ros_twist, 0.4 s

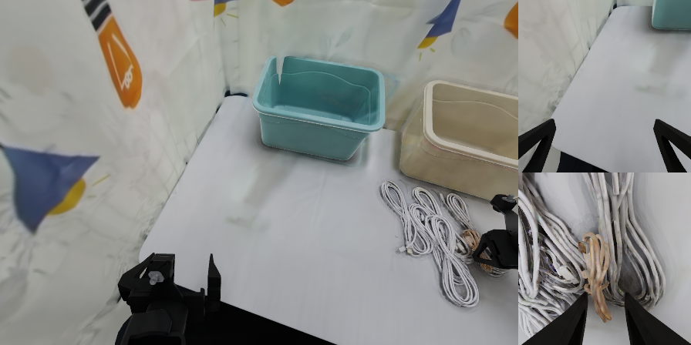R 308 -474 29, -2 0 -100, -5 -100 0, 36. L 289 162 120, 85 7 -53, 1 -99 -12, 99. Base. Camera 218 24 557, 50 0 -86, 0 -100 0

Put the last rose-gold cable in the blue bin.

right_twist: {linear: {x: 0.022, y: 0.010, z: -0.006}, angular: {x: 0.00, y: -0.05, z: 0.03}}
right_gripper: {position: 0.034}
left_twist: {linear: {x: 0.000, y: 0.000, z: 0.000}, angular: {x: 0.00, y: 0.00, z: 0.00}}
left_gripper: {position: 0.099}
cmd_vel: {linear: {x: 0.000, y: 0.000}, angular: {z: 0.000}}
